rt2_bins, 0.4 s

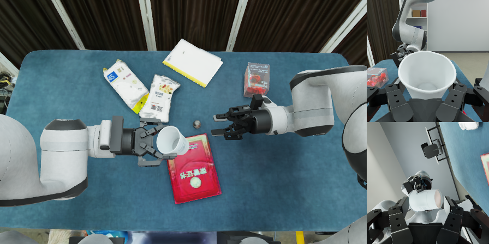R 390 -119 184, -14 99 6, -36 1 -93, 58. L 323 14 220, 4 -99 -11, -100 -4 0, 66. Camera 135 -15 873, 36 0 -93, 2 -100 1

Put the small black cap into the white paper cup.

0 142 127 114 82 159 106 81 123 140 109 181 131 129 57
